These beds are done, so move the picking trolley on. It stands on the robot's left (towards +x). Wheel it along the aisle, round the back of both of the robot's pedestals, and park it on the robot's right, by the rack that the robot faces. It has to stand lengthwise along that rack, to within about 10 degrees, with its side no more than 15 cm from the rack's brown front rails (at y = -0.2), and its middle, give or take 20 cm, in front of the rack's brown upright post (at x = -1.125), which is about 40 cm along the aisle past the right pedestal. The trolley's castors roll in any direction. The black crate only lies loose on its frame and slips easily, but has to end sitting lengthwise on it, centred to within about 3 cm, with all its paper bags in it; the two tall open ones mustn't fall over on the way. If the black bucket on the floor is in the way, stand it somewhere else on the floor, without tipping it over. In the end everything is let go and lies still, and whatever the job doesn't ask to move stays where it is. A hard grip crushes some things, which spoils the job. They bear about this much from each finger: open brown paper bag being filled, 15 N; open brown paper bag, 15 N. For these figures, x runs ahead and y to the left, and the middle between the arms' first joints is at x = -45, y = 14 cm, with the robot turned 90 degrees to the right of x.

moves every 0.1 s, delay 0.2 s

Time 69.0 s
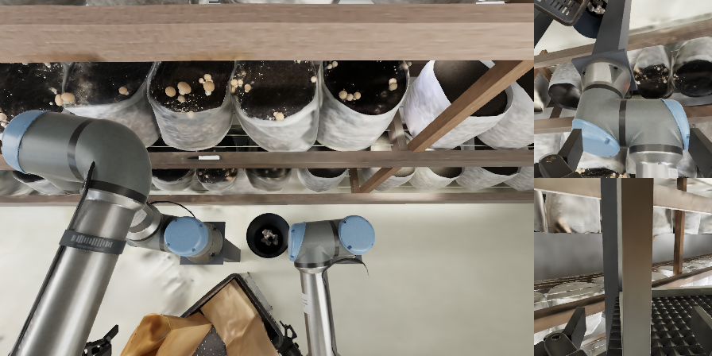C569 R504843192436505577423500436088 L405666224520582554403507525087

hold
hold
R500500500500500500460
R500500500500500500460
R500500500500500500460
R500500500500500500460
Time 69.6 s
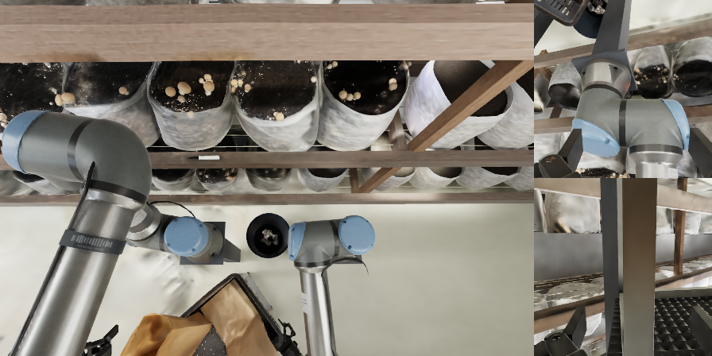C569 R504843192436505577423500436061 L405666224520582554403507525087

R500500500500500500460
R500500500500500500460
R500500500500500500468
R499500500500500500477
R499500500500500500477
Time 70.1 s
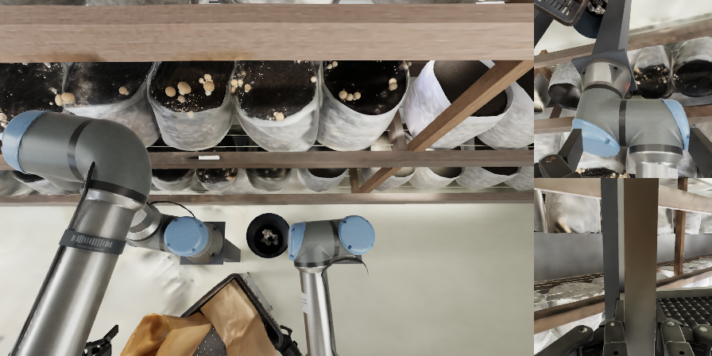C569 R504843192436505577423500436024 L405666224520582554403507525087

R501500501500499500477
R502500502
R505500504500497500490
R507500505500496500490
R510500508500494500490
R511500510500494500490
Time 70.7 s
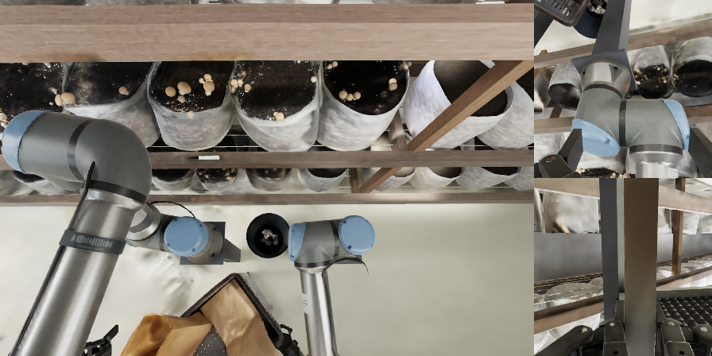C569 R505843193433505574426500433024 L405666224520582554403507525087

R512500511500493500490
R512500511500493501490
R512500511500493501490
R512500511500493501490
R510500509500494500490
